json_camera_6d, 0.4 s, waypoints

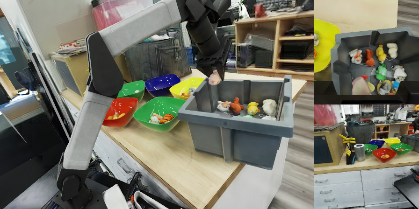R 192 -88 556, 57 44 69, 72 12 -68, 34. Camera 437, -22 -86 -46
{"arm": {"position": [0.192, -0.088, 0.556], "rotation": [0.380, -0.892, 0.245, 0.725, 0.123, -0.678], "gripper": 0.034}}

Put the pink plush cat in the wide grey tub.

{"arm": {"position": [0.250, -0.015, 0.595], "rotation": [0.297, -0.874, 0.386, 0.818, 0.024, -0.575], "gripper": 0.030}}
